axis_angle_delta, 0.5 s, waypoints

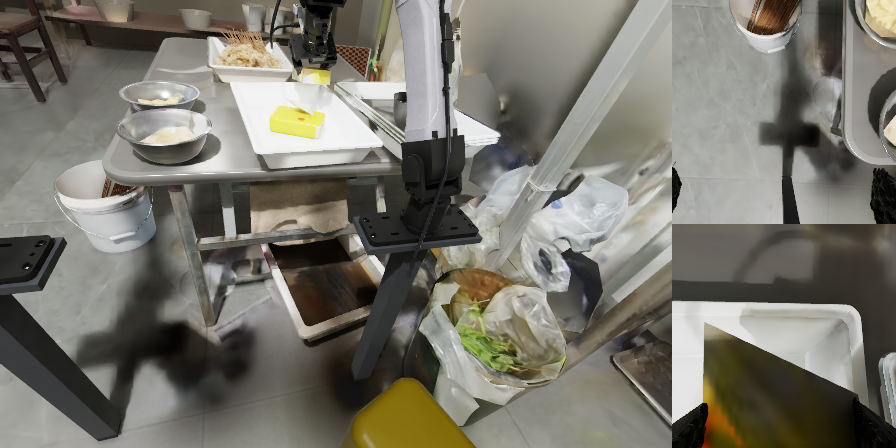R 531 -221 116, 59 -8 -80, 6 -99 14, 63. L 271 358 312, 45 0 -90, 2 -100 1, 94. Camera -334 -31 342, 71 -28 -64, -26 -96 13

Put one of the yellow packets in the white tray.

right position: -0.4 -0.5 -2.6; rotation: -0.58 0.66 -0.47 4.8; gripper: 5.8
left position: 0.0 0.0 0.0
